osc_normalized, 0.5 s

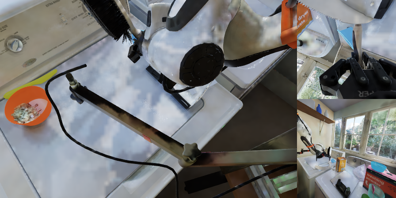R 468 -476 106, 8 -80 -59, 83 38 -41, 23. Camera 566 -62 533, -13 -44 -89, -96 28 0

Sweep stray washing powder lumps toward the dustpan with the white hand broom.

[-0.002, 0.000, -0.002, 0.000, 0.000, 0.000, 1.00]
